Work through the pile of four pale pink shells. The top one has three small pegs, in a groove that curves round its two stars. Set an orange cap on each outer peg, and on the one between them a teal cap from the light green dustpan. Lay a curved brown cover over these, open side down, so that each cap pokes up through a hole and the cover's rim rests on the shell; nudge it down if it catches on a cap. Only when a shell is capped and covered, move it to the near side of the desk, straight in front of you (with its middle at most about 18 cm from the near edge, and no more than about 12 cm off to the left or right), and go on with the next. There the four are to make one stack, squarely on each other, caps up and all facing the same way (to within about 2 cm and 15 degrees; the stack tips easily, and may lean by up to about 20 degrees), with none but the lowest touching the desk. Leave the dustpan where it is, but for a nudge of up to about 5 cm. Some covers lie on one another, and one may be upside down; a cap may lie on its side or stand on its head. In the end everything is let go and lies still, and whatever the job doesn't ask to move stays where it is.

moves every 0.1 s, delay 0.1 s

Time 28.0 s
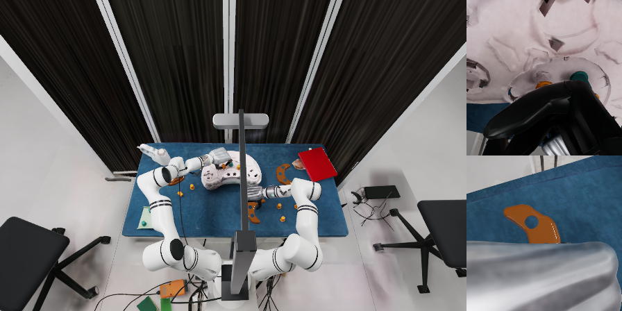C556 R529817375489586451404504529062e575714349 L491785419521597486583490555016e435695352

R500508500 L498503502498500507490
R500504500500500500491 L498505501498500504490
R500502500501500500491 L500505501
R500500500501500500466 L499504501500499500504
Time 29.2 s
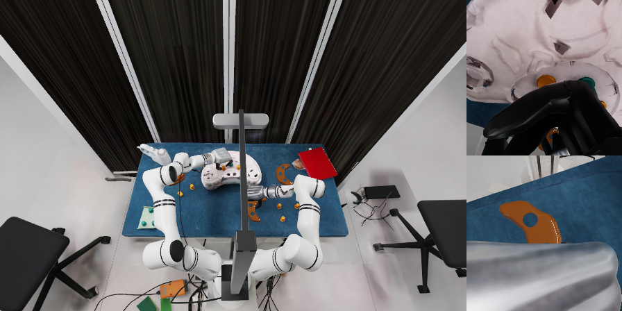C556 R529808374485586451406504535048e577705350 L491785419514597482583498556024e439692352

R500475502500503500490 L499489501
R499476501500503500490 L492492498498496497511
R500470500500505500490 L483493495496493495511
R499462501500506500490 L478492495496491494508
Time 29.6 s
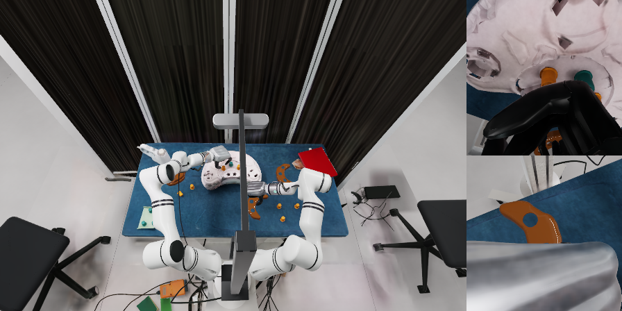C556 R529797374483586452408504540048e579692348 L487781418519596480579497562031e437688351

R500475502501504500490 L487493497497494496505
R497476506501506501490 L485497495496494496513
R495471509501509502490 L479499494496492494513
R493467512502510503490 L475500493495490494508
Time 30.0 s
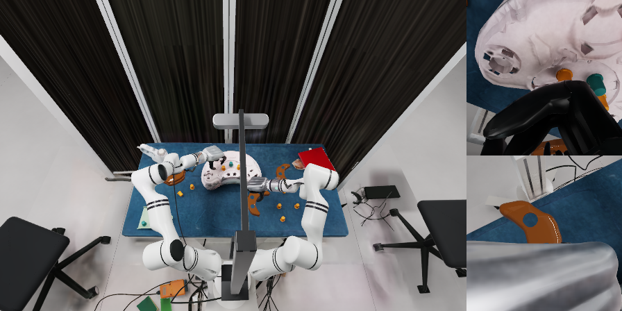C556 R528785377477587456413502548047e580682345 L480779417528593477572495570040e430686349

R490480519503513504490 L472501492494489493513
R485490528504516505490 L469502491493487491513
R489496517501511504490 L477503494495491495509
R488500516501511504490 L479505494495491495513
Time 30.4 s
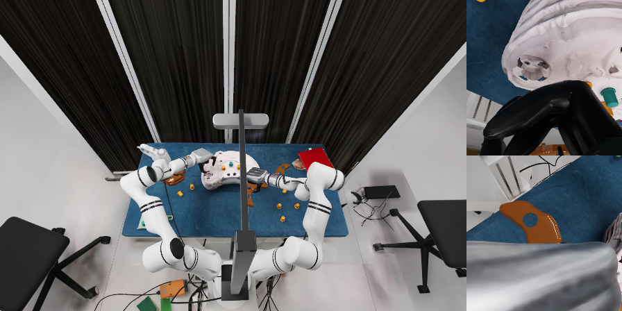C556 R524779385466587464422495562047e580678344 L470780414539588475561495579049e423686346

R485502525503515505490 L474507492494488492513
R487501516501511505490 L476507493496491494508
R487501516501511505490e498513505 L478508493496492494513
R485500525504514506490 L475509492494489492513
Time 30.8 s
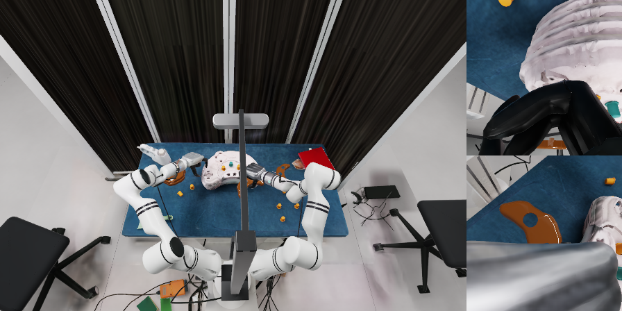C556 R519779395457587476434488575047e579682346 L461783411552582475549496587062e417689343

R486500516502511506490 L477509494495491495508
R487501515500510504490 L484517496497493496510
R485500521500512503490 L487526497496492495510
R485499522501511503490 L487529495495492495507
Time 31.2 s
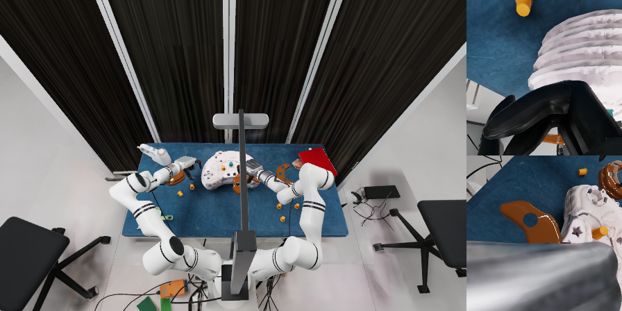C556 R514780403448584487450482585047e574686349 L453790409561576477536499593071e414694342

R484499524498513501490 L494525498497495497505
R482500529496517499490 L498524500499497498500
R485498517497510500490 L501515500
R486500514495509499490 L500505500
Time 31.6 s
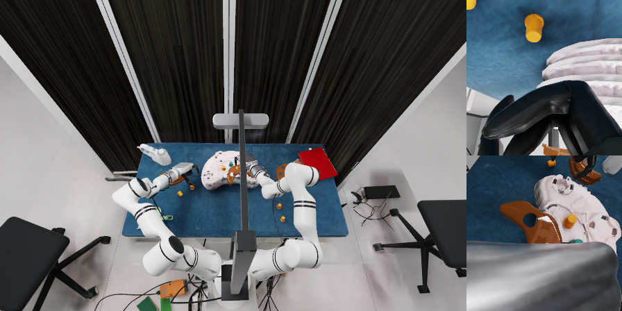C556 R508779413446584494466484593047e561686350 L451799408564573478531501595072e413702342

R489502520492512497490 L500499502
R486498516495509498490 L500499501
R489500512495507499490
R492502512495507498490
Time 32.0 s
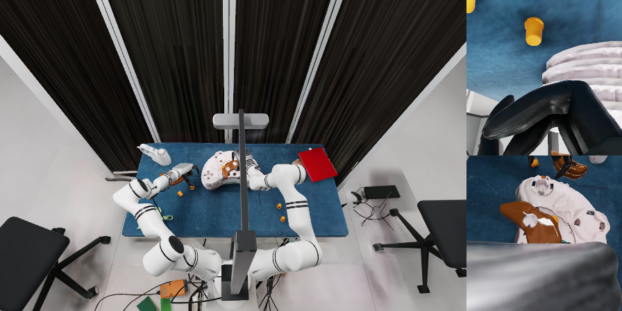C556 R505780420448585494480494598047e550683349 L451799408564574478531500595072e413703342

R491500512496507498490
R492501509496506499490
R493500507497505499490
R496500504
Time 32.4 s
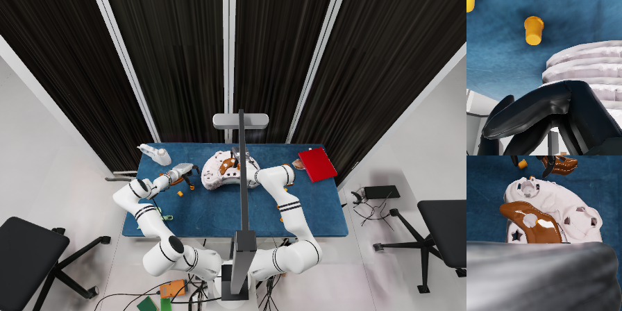C556 R503779424450586495489499599047e541683347 L451799408564573478531500595072e413703342

R496502502499501500490
R498505503498502499490
R497505505498503499490
R495505505499503500490
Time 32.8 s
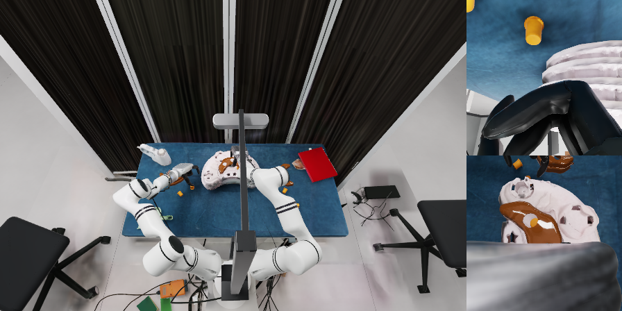C556 R502780426450587495491501600047e537684346 L451799408564573478531500595072e413703342

R497504503
R498503500
hold
hold
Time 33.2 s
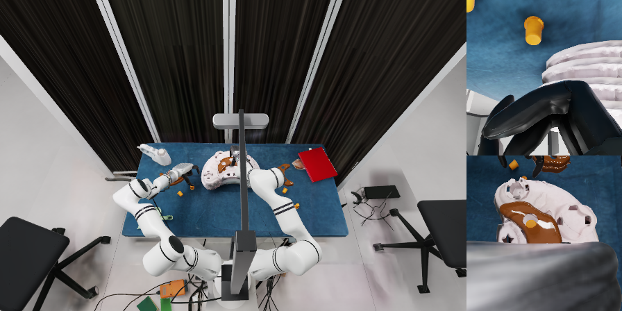C556 R501781427450587495493502600047e534686345 L451799408564573478531500595072e413703342

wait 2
R499504500
R498507500501500500490
R500506500
R500506500
R500506501501500500490
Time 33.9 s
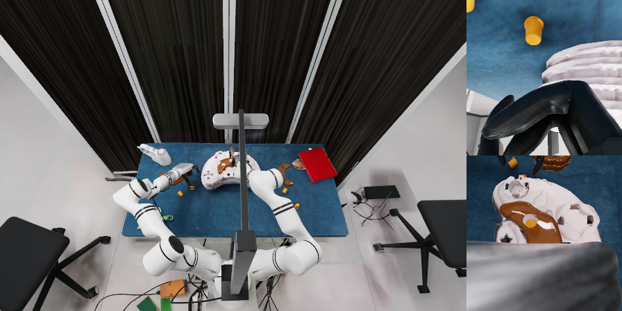C556 R501783427450587496493501600047e533688346 L451799408564573478531500595072e413703342

R500506500
R500506500
R500506501
R500505500
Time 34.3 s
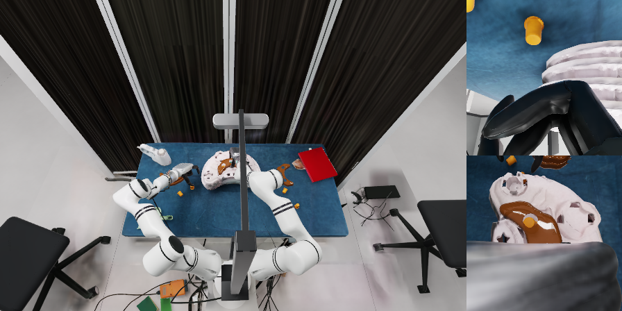C556 R501786427450587497493500600047e533690346 L451799408564573478531500595072e413703342

R500503500
hold
R500502499
R500502499
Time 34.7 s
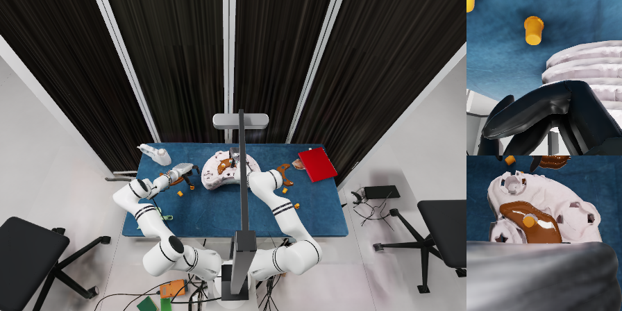C556 R501786427450587497493500600047e534690347 L451799408564573478531500595072e413703342

R501502499
R501502499
R500502499
R500502499
R501501499
R501500499
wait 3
R501501499
R500501499500500501519
R500500499500500501519
R501499500500500500512
hold
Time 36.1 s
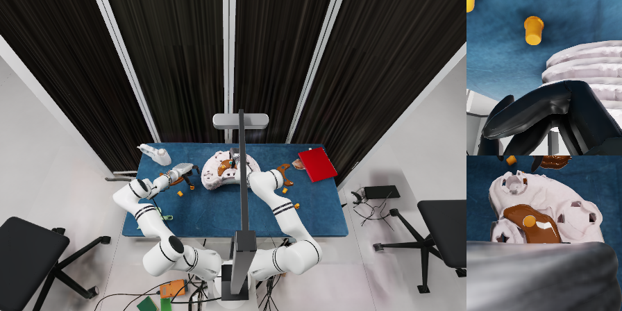C556 R501786427450587496493500600053e534690347 L451799408564573478531500595072e413703342

R500495500500500500505
R499491500500500500505
R499489500500500500506
R500490499500500500505
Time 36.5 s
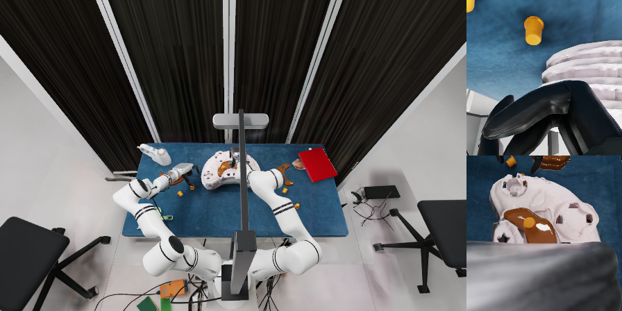C556 R501783427450587497493500600055e534688346 L451799408564573478531500595072e413703342

R500494500
R500498500
hold
hold
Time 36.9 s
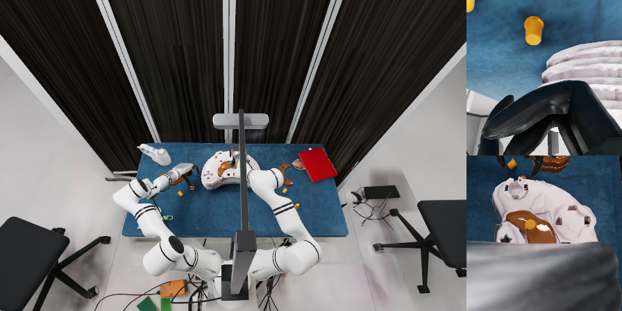C556 R501782427450587497493500600056e536685346 L451799408564573478531500595072e413703342

hold
R504493499500498501500
R508486498499497501500
R523491496499496502507
R532499492499494503507
R535505491499495502505
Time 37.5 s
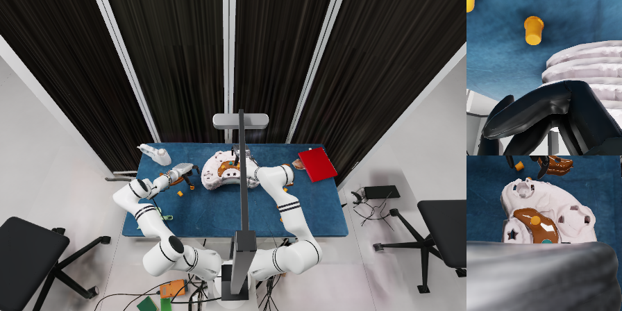C556 R508779425448585492486501599060e546682348 L451799408564573478531500595072e413703342

R533503493500495502507
R534504492499494502507
R536505493499494503505
R534508492499494503507
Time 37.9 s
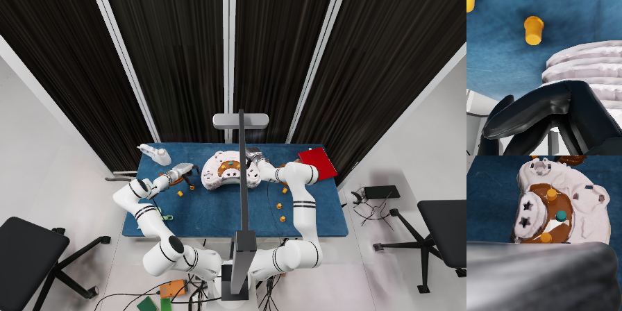C556 R522780422447584487478501597063e568685349 L451799408564573478531500595072e413703342

R535511491499494503507
R533511491499494502505
R534512493499495502506
R534513494499495503506
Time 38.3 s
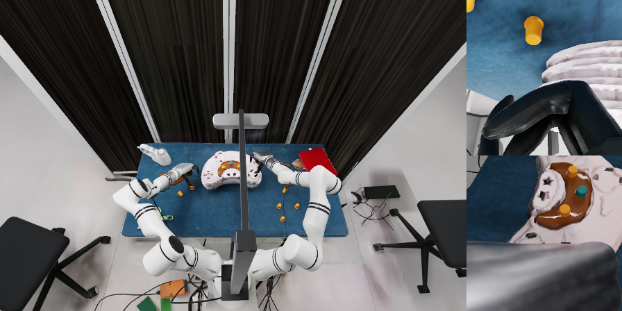C556 R533784419446582481470501595068e587693344 L451799408564573478531500595072e413703342

R533515494499495503505
R530515493499495502506
R525513495499496502506
R520510496498498504505
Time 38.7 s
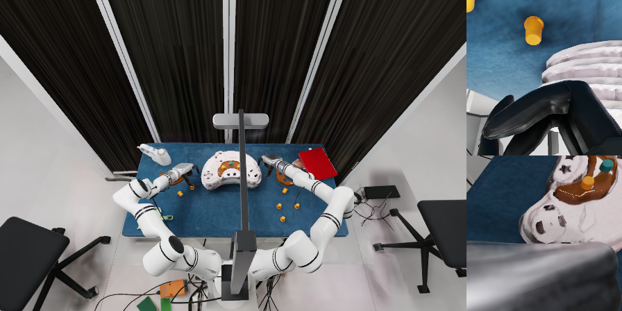C556 R547791416447581475460502592072e604714332 L451799408564573478531500595072e413703342

R514508496498499505500
R510507496499500504500
R505504498
R502505499
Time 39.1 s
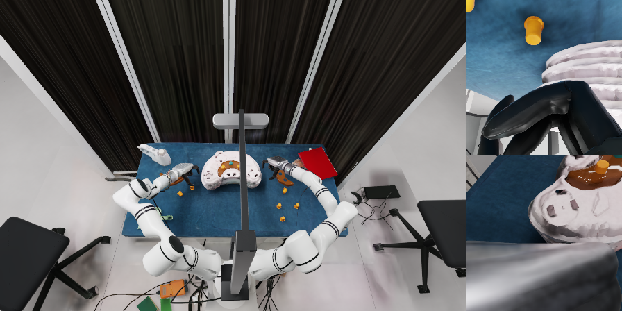C556 R551793415445579474458501591073e605726326 L451799408564573478531500595072e413703342

R502507500499499501500
R502509499
R500507499
R500507499
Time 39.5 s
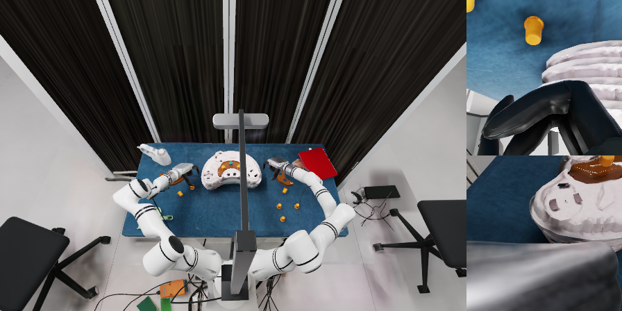C556 R552796414445579473457501590073e604729325 L451799408564573478531500595072e413703342

R502508499
R501505500
hold
hold
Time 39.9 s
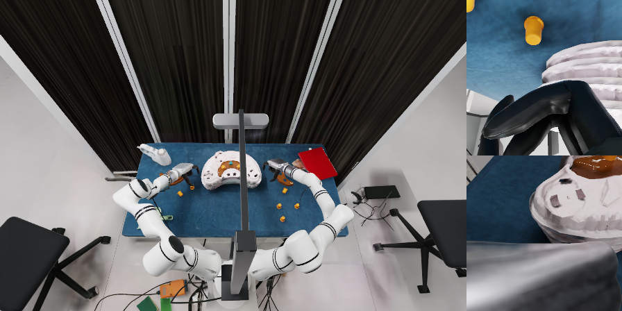C556 R553798414444578473458502591073e603731325 L451799408564573478531500595073e413703342

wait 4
R495501499 L505501500
R490502499 L510501500
R489501498500498500500 L512501499
R491500499 L511500499
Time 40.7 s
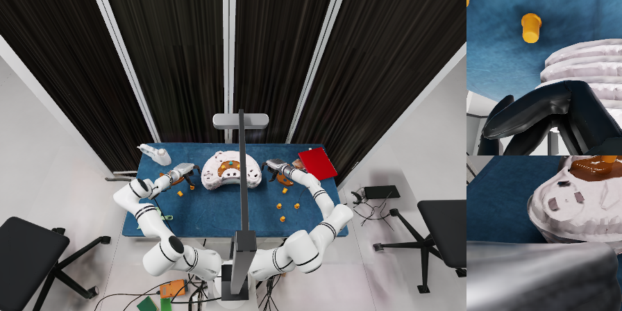C556 R550799414444578472458502591073e603731325 L453799408564574479531500595073e413703343

R490499497500499501500 L511498500500501498500
R488499495499498502500 L514495500500503497500
R484497493498497503500 L517493500501503496500
R481497492498497504500 L520491500502504496500
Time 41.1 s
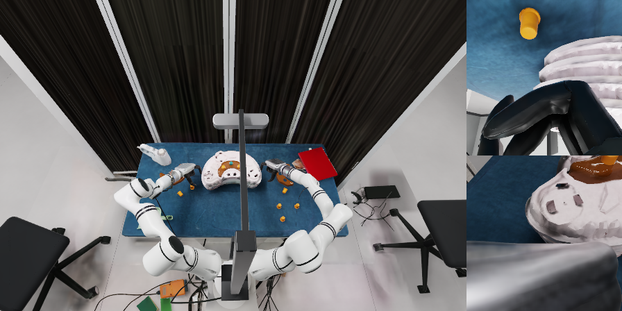C556 R549799414444578472458502591073e602731326 L454799408565573478531501595073e414703343

R480496492498496503500 L521491500502503496500
R481492492498496503500 L520487500502503496500
R481489492499496503500 L520484499502503495500
R481487492499496503500 L520482500502503495500
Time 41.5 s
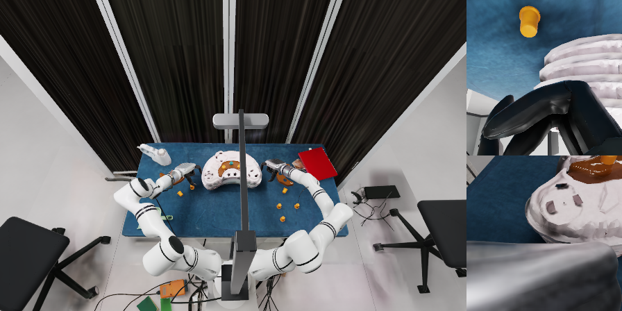C556 R549798414444578472458502591073e603729326 L454798408564573478531500595073e413702343

R481487492499496503500 L520481500501503496500
R482490492499496503500 L521484501502503496500
R481493492499496503500 L520489500502503496500
R480495492499497504500 L519492499501503495500
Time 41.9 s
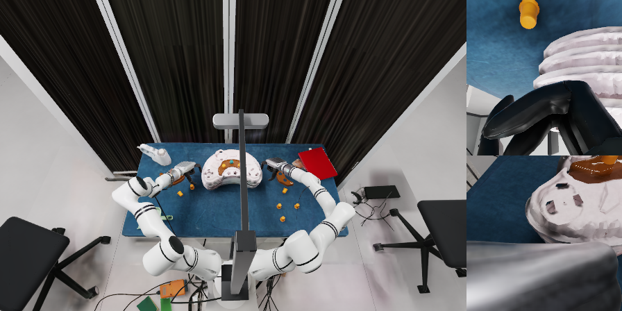C556 R550795414444578472458502591073e604728326 L455795408564573479532500595073e413699342

R480495492499497504500 L519492500501503495500
R480496492498496504500 L519492500502503496500
R480496492498496503500 L519492499502503496500
R480496492498497504500 L519492499501503496500
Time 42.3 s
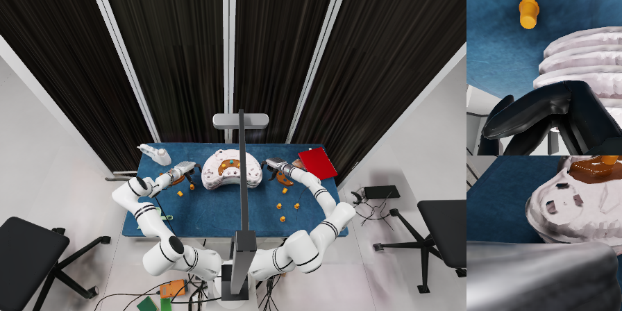C556 R550795414444578472458502591073e604727326 L455796408564573478531500595073e413699342

R480496492499496503500 L519491500501503496500
R480495492499496503500 L519491500502503496500
R480495492499496504500 L519492499502503496500
R481495492499496504500 L520492499501503495500
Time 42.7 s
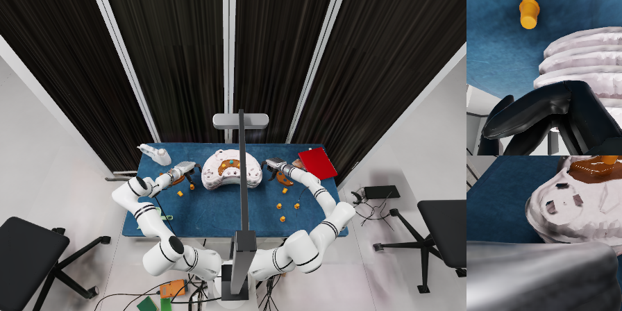C556 R550795414445579473457502590073e604727326 L455795408564573478531500595073e413699342

R480496492498497504500 L520491500501503495500
R480497491497497504500 L519492500502503496500
R480496492498496504500 L519492500502503496500
R481495493499496504500 L520492500501503496500
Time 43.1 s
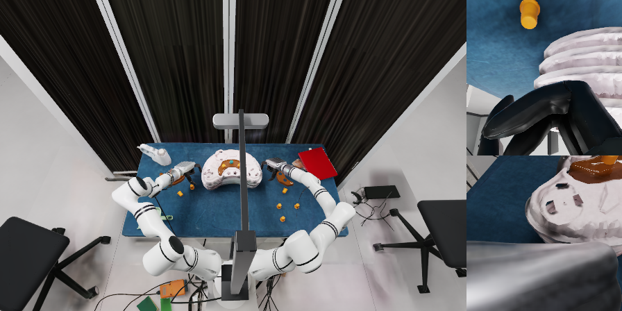C556 R550795414445578472457502590073e604727326 L454795408564573479531500595073e413699342

R481496492498497504500 L520492499501503496500
R481497491498497504500 L520492499502504496500
R481496492498497503500 L520492499502504496500
R480495492499497503500 L519492500502503495500
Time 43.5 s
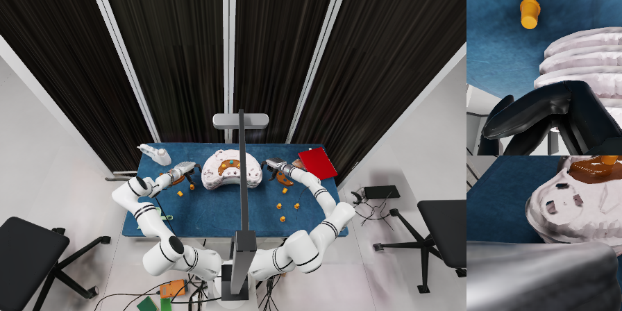C556 R550795414444578472458502591073e604727326 L455795408564573478532500595073e413699342

R480495493499496503500 L519492500501503495500
R480496492499496504500 L519492500501503496500
R481496492498496504500 L520492500502503496500
R480497491497496504500 L519492499502503496500
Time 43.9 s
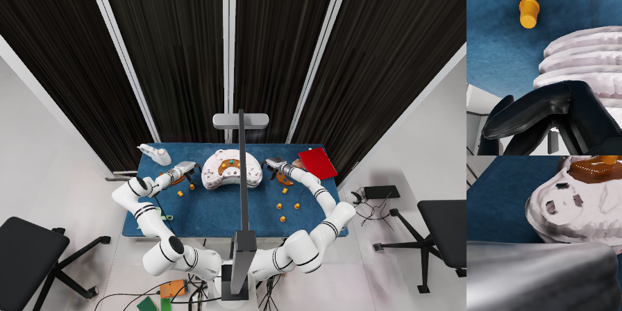C556 R550795414445579473458502591073e604727326 L455795409565573478532500595073e413699342

R480497492498497504500 L519492499501503496500
R480496492498497504500 L519492499501503496500
R480496492498497504500 L519491500502503496500
R480496492499496504500 L519492499502503496500
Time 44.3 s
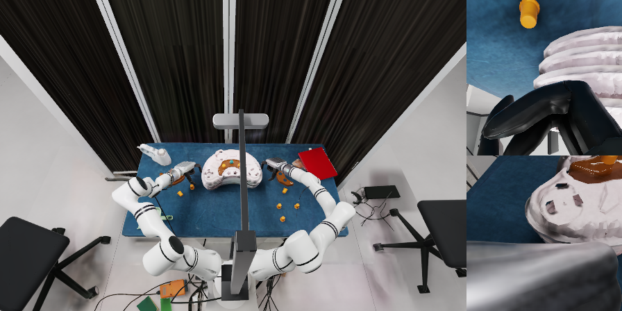C556 R550795414444578472458502591073e604727326 L455795408564573478532500595073e413699342

R480495492499496504500 L519492500501503496500
R480496491498497504500 L519491500501503496500
R480497491498497504500 L519492500502503496500
R480496492498496504500 L519492500502503496500
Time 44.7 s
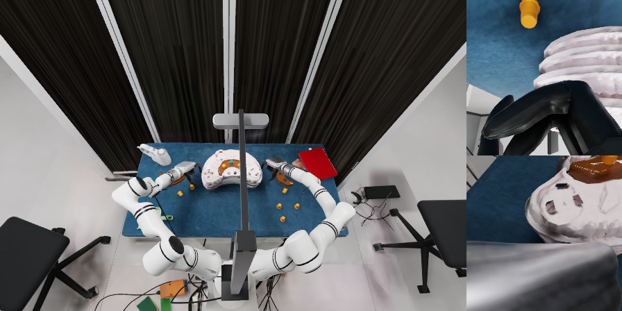C556 R550795414444578473458502591073e604727326 L455795408565573478532500595073e413699342

R481495492498496504500 L520492499501503495500
R480496492498497504500 L520492499501503495500
R480496492498497504500 L519492500502503496500
R480495492499496503500 L519492500502503496500
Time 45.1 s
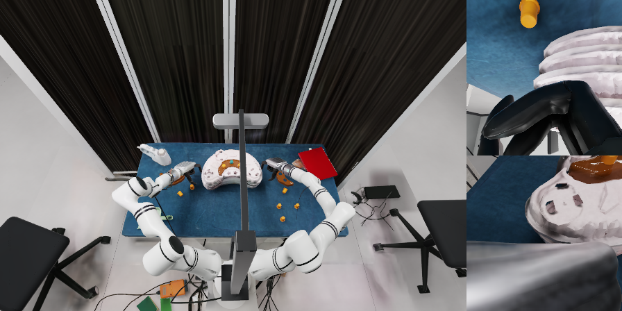C556 R550795414444578472458502591073e604727326 L455795408565573478531500595073e413699342

R480495492499496503500 L519492499501503496500
R480495492499496504500 L519492499501503496500
R480495492499496504500 L519492499501503496500
R480496492498497504500 L519492499501503496500
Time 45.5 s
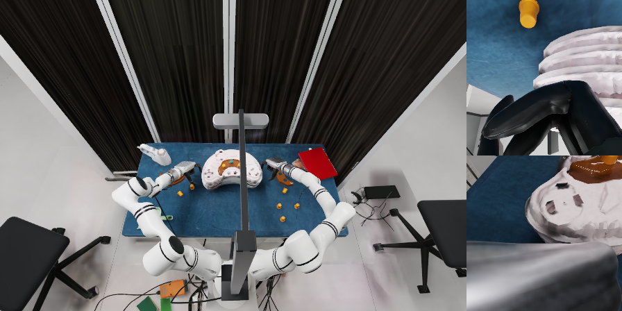C556 R550795414445579473457501591073e604727326 L455795408565573478531500595073e413699342

R480497491498497504500 L519493499501503496500
R480496492498496503500 L519493499501503496500
R481487490498496503500 L519485497501504496500
R481480487498497504500 L519477495500504496500
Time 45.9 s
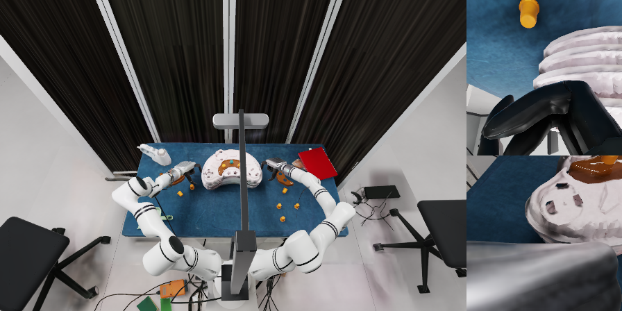C556 R550794414444578472458503591073e606725325 L455794408565573478532500595073e413697342

R482479474498498503500 L518476483500504496500
R483483462498498502500 L517479471500505497500
R484490468498497501500 L518484476500504496500
R485495467499497502500 L518486476501503495500
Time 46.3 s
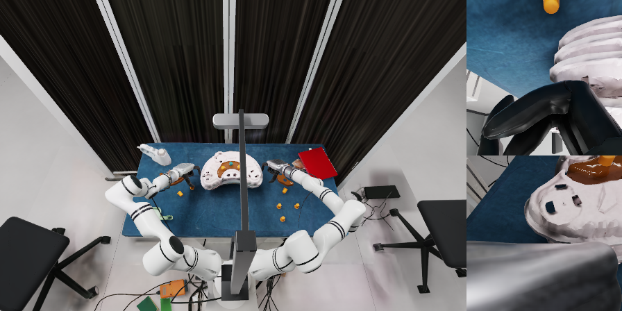C556 R549789405443577472460504592073e611714322 L454790400563573475533503594073e410691339

R485496461499497502500e510474491 L517489469501503495500
R486497461498498502500 L517491469500503495500
R486496462498498503500 L517490470500503495500
R485496459499498502500 L515491467500503496500
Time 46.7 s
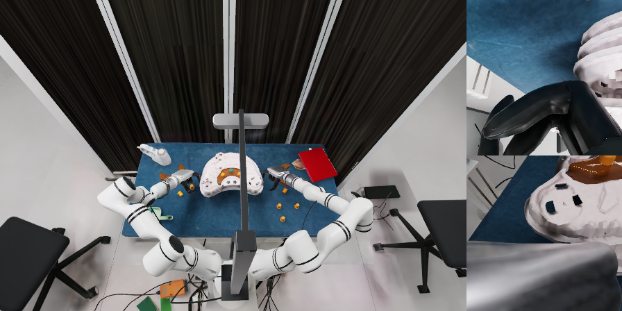C556 R549788395443578472460504591073e614705320 L454789390563573474534504594073e407688335

R485497460498498502500e500475499 L515492469500502496500
R486496461498497502500 L515491469500502496500
R485496459498497502500 L514491467500503496500
R485497459498498503500 L514492468500503496500
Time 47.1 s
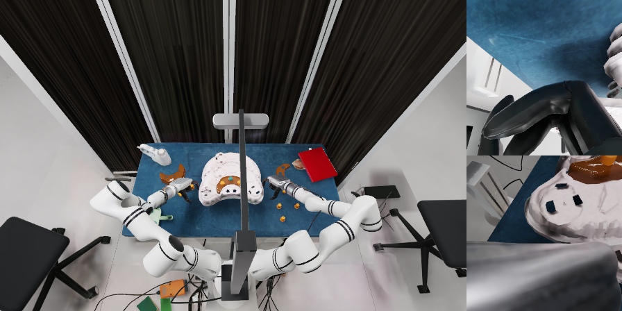C556 R548788381444578471460505591073e615697317 L453789377563573473535505594073e404686331

R486499458498498503500 L514494467500503496500
R486500457498498503500 L514496465500503496500
R486500463497498503500e502497494 L514497470500503496500
R486507471498498503500e502507497 L515504478500502496500
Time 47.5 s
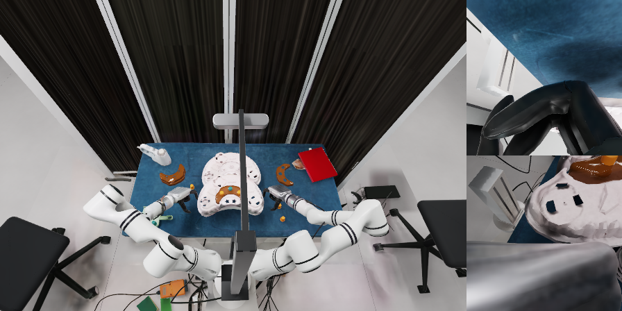C556 R548790366443576470461507592073e617696313 L453790363563572471535506593073e400687327

R486514474499497502500 L515512481501503496500
R485521478498497503500 L514520484500502496500
R485523484499497504500 L513522490500502497500
R486525489500497503500 L515523493500502496500
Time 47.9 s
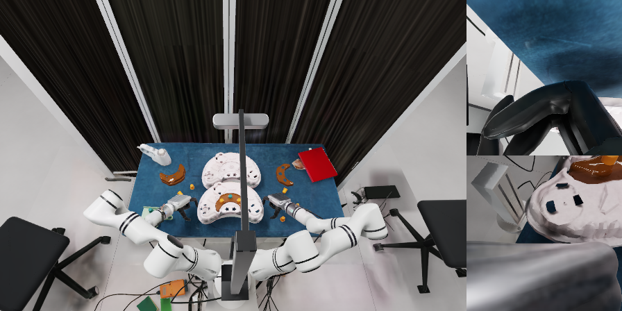C556 R548799360443577470461507592073e618702311 L453799358563572471535506593073e398695326

R486523489499498503500 L515522494500502496500
R486513491499498503500 L515512496501503497500
R486509492500497503500 L515508497501503497500
R485510493500497503500 L515509497501502496500
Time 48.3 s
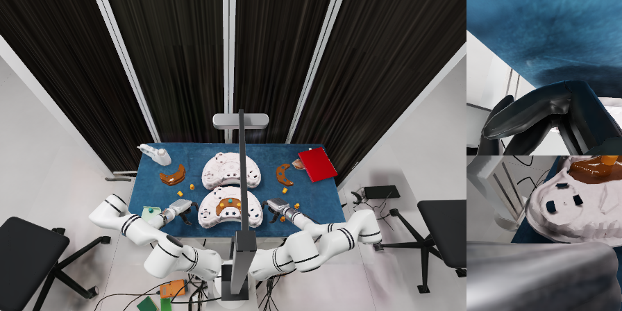C556 R548807359443577470461507592073e618711310 L453807357563572471536507593073e397704326

R486511492499497503500 L515509496501502496500
R486508492499498503500 L515506497501503496500
R486503492499497502500 L515501498501503497500
R486501493499497503500 L515500498501502497500
